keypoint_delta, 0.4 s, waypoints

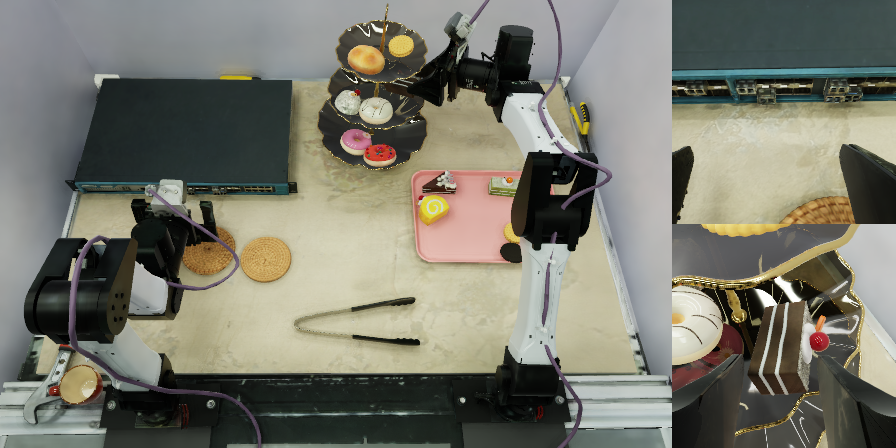R 176 780 750, -89 19 41, 43 3 90, 45. L -291 900 512, 0 23 97, 100 3 -1, 88. Camera 954, 1 88 47, 100 -1 0

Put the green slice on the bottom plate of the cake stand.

R512476493499500497503499505 L500500500500500500500500500
